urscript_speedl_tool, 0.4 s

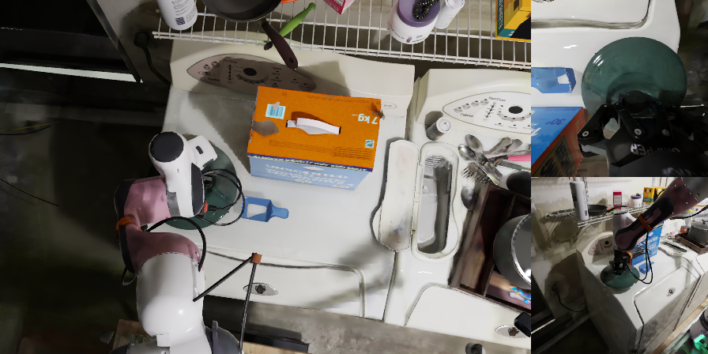R -198 1336 280, 0 100 -1, -99 0 17, 56. Camera 1401, 0 98 22, 100 0 0

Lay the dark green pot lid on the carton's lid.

speedl(in_tool([-0.002, 0.016, -0.240, 0.00, 0.00, 0.00]), a=5)
rq_move(208)
